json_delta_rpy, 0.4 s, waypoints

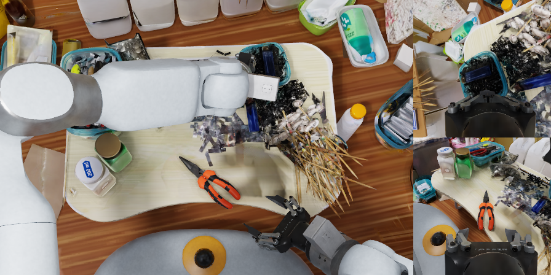R 272 -112 102, 45 54 -71, 77 -64 0, 71. L 587 -112 87, 45 -25 -85, -85 15 -50, 0. Camera 89 -6 1246, 29 0 -96, -1 -100 0

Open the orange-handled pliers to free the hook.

{"right": {"position": {"x": -1.8, "y": -0.6, "z": 1.8}, "rotation": {"roll": 0.1, "pitch": 0.1, "yaw": -0.1}, "grip": 0.71}, "left": {"position": {"x": 1.2, "y": 0.7, "z": 1.0}, "rotation": {"roll": 0.3, "pitch": -0.3, "yaw": -0.2}}}
